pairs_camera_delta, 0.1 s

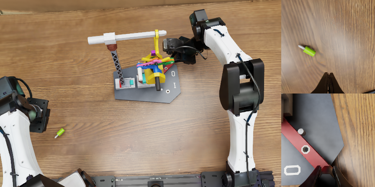R 133 -137 954, -50 30 81, -3 -94 33, 15. L -321 78 793, -3 17 99, 13 -98 17, 2. Camera 900, -4 -33 -94

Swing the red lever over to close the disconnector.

R: grip=-15 | L: position x=-12 y=+23 z=-2 rotation rx=-1.1 ry=+5.1 rz=-10.2 grip=-1
